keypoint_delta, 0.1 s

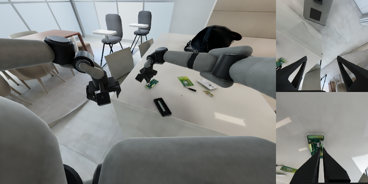R 72 423 534, 6 100 7, -75 0 66, 7. L -146 332 291, 1 100 -1, -95 1 -32, 89. Base. Camera 459, 0 71 71, 100 0 0

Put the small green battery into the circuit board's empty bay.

R500504502495499504505499495 L500500500500501499500501500 B500500500
